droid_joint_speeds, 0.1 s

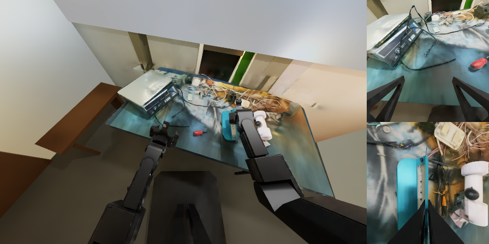R joints -9 14 8 -87 2 -14 74, 545 -311 84, 37 -30 -88, -14 -95 27, 4. L joints -14 -4 -15 104 -10 -2 -32, 467 111 109, 83 -16 -54, -30 -94 -17, 99. Torso joints 20. Base. Camera 218 24 632, 50 -1 -87, -1 -100 0

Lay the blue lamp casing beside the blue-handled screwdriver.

[0.00, 0.00, 0.00, 0.00, 0.00, 0.00, 0.00, 0.56, 0.00, 0.00, 0.00, 0.00, 0.00, 0.00, 0.00, 0.01, 0.000, 0.000, 0.000, 0.00]
